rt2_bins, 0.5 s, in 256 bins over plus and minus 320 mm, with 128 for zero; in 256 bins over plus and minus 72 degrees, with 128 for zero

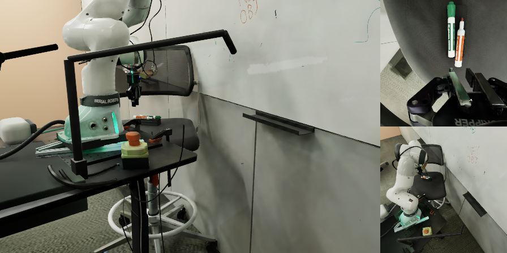R 380 444 30, 3 1 -100, -84 -55 -3, 31. Camera -445 -1053 385, 60 75 -28, 78 -63 0

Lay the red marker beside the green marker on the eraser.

0 128 128 128 128 128 128 168
